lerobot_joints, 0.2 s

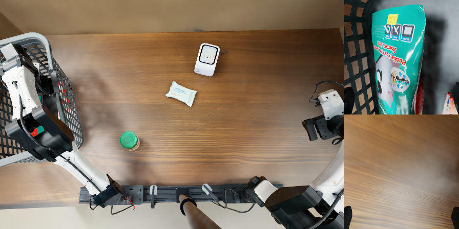R joints -49 76 72 -61 -15 -67, 235 -453 235, 47 -14 -87, 29 -90 31, 103. L joints 33 127 114 -62 -22 20, 380 570 136, 1 44 -90, 26 -87 -42, 95. Camera 37 37 912, 31 0 -95, -1 -100 0
{"right_j1.pos": -49.1, "right_j2.pos": 75.7, "right_j3.pos": 72.2, "right_j4.pos": -61.0, "right_j5.pos": -15.3, "right_j6.pos": -67.1, "right_grip.pos": 100, "left_j1.pos": 32.8, "left_j2.pos": 127.1, "left_j3.pos": 113.6, "left_j4.pos": -61.5, "left_j5.pos": -21.7, "left_j6.pos": 19.9, "left_grip.pos": 92}

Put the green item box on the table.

{"right_j1.pos": -49.1, "right_j2.pos": 75.7, "right_j3.pos": 72.2, "right_j4.pos": -61.0, "right_j5.pos": -15.3, "right_j6.pos": -67.1, "right_grip.pos": 100, "left_j1.pos": 34.5, "left_j2.pos": 129.0, "left_j3.pos": 110.2, "left_j4.pos": -56.4, "left_j5.pos": -21.2, "left_j6.pos": 21.7, "left_grip.pos": 93}
